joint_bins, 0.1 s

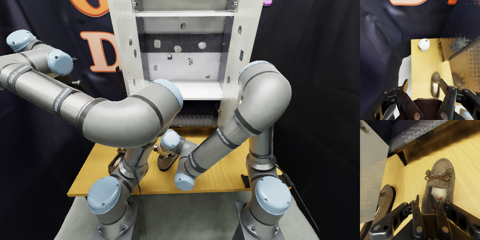R joints -10 -105 -132 -11 61 88, 345 142 77, 53 23 -81, -13 -93 -35, 36. L joints -25 -66 -103 -90 64 63, 377 527 431, 48 -3 -88, -2 -100 2, 88. Camera -342 28 791, 82 1 -57, 0 -100 0

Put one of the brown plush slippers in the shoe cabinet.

127 127 135 113 129 123 104 128 128 128 128 128 128 255
